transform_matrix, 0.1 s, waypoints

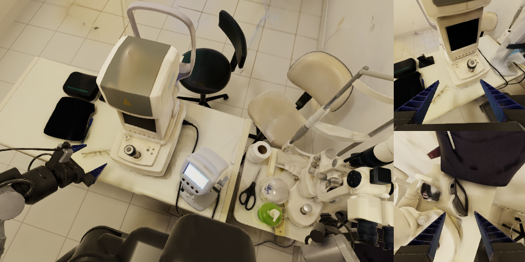R 262 -492 73, 37 -49 -79, -90 -41 -16, 71. L 243 413 260, 76 -31 -58, -40 -92 -4, 103. Camera 139 11 1028, 35 10 -93, 28 -96 0
right matrix: 0.238 -0.899 0.367 0.262 -0.769 -0.406 -0.494 -0.492 0.593 -0.164 -0.788 0.073; gripper: 0.071
left matrix: 0.519 -0.399 0.756 0.243 -0.258 -0.916 -0.307 0.413 0.815 -0.036 -0.578 0.260; gripper: 0.103

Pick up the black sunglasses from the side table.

right matrix: 0.239 -0.899 0.367 0.272 -0.768 -0.407 -0.495 -0.503 0.595 -0.164 -0.787 0.045
